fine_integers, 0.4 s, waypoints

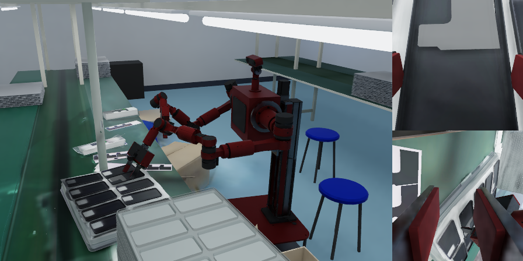R 561 19 172, 7 82 -56, -3 57 82, 25. L 777 270 78, 57 24 -79, 38 -93 0, 79. Base. Camera 771 1837 862, -20 -92 -34, -98 21 0
56108,1901,17205,35,27137,14274,2456,77683,27018,7833,-27995,-5505,-9686,7875,0,0,0

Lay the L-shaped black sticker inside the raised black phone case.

56117,1924,17204,50,27147,14280,2556,77616,27109,7325,-27957,-5526,-9653,6372,-26,2,-2
